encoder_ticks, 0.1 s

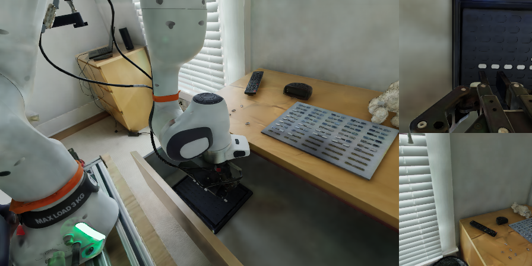R joints -11 39 -1 -152 -3 192 -17, 354 -76 -145, 1 0 -100, -12 99 -1, 18. Camera 121 -403 407, 40 69 -60, 79 -60 -16
1926,2493,2032,324,2015,4227,1855,18

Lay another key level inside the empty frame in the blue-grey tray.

1932,2566,2031,372,2025,4257,1865,18
